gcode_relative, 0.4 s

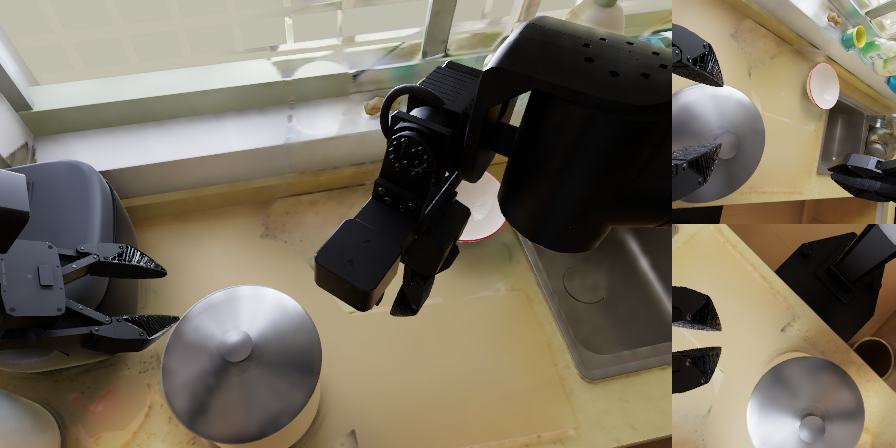R 374 -76 318, -10 11 -99, 71 70 0, 15. L 423 161 326, 16 -70 -69, -98 -22 0, 55. Camera 173 21 821, 52 -10 -85, -19 -98 0

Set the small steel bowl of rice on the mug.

M2
